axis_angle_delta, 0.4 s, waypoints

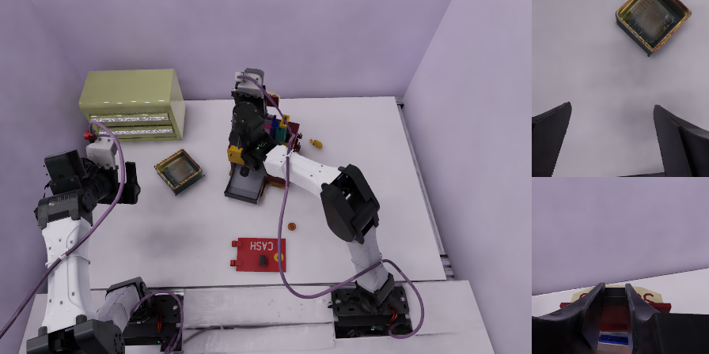R 508 -16 308, 97 -23 10, -24 -97 4, 22. L 267 343 215, 73 -10 -67, -13 -99 0, 86. Camera -156 -6 958, 51 -3 -86, -4 -100 1

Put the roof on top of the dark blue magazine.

right position: 0.2 -0.1 0.3; rotation: 0.43 -0.54 -0.72 5.8; gripper: 0.0
left position: 0.0 0.0 0.0; rotation: -0.45 0.77 0.44 0.2; gripper: 8.7
